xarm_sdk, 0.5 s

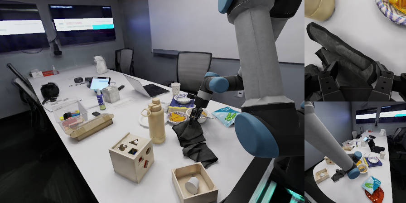R 480 -104 79, 11 46 -88, 24 -87 -43, 58. Camera 28 535 589, 71 -56 -42, -65 -76 -9
arm.set_servo_cartesian([480.0, -103.8, 79.0, -154.2, -11.8, 10.0])
arm.set_gripper_position(577)

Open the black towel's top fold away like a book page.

arm.set_servo_cartesian([480.3, -108.8, 118.1, -154.4, -11.8, 10.1])
arm.set_gripper_position(574)
